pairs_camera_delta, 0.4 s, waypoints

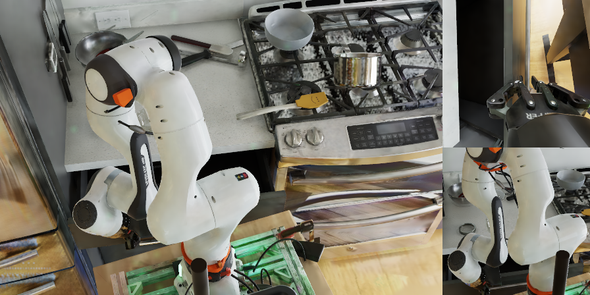R -248 246 1668, 25 24 94, 14 95 -28, 29. Camera 1381, 0 -62 -78

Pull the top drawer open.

position x=-2 y=-7 z=-14 rotation rx=+0.3 ry=+0.0 rz=-0.2 grip=-1
